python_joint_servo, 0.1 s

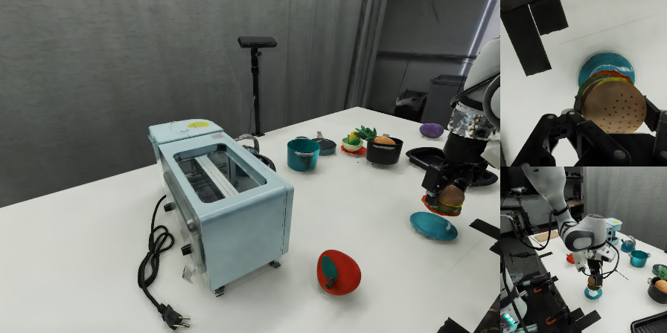R joints -8 7 -4 -155 1 162 7, 394 -88 87, 0 0 -100, 34 94 -1, 70. Camera 272 546 458, 71 -49 -50, -57 -82 -2
arm.servo_j([-0.146, 0.117, -0.068, -2.708, 0.018, 2.829, 0.120])
arm.gripper.move(0.070)

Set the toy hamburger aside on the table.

arm.servo_j([-0.203, 0.184, -0.082, -2.621, 0.042, 2.807, 0.018])
arm.gripper.move(0.030)
